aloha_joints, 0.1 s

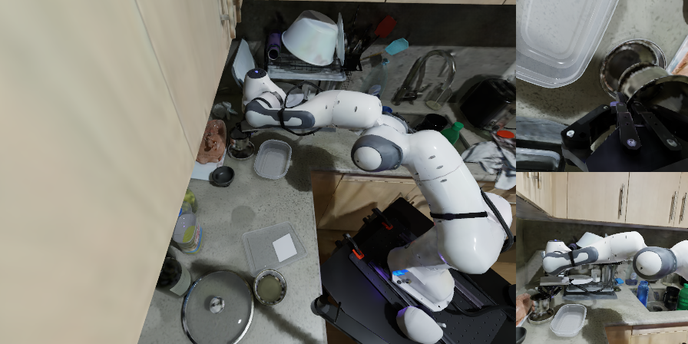R joints 6 57 10 -52 -11 118 39, 818 153 103, 17 1 -99, 41 91 8, 5. Camera 158 595 844, 49 -37 -79, -60 -80 0
[0.099, 0.994, 0.177, -0.902, -0.196, 2.063, 0.678, 0.06]

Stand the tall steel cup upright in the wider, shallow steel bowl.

[0.096, 0.982, 0.177, -0.949, -0.200, 2.098, 0.685, 0.00]
